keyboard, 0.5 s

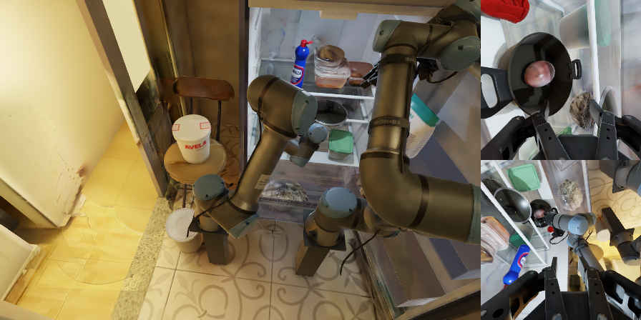R 420 525 786, -44 86 27, -42 7 -91, 36. L 340 958 1021, 9 62 78, 21 -77 60, 66. Camera 1384, 0 77 64, 100 0 0

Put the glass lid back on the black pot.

L> d33 r37 w17 i14 e22 j27 x1
